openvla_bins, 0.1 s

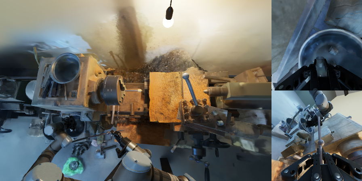R -174 310 980, -76 -41 50, -3 -75 -66, 12. L -556 294 1190, 6 11 99, 49 86 -12, 29. Camera 1050, -13 -23 -97

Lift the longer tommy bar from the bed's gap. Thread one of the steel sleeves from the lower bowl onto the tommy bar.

124 130 120 142 127 121 0 128 128 128 128 128 128 0
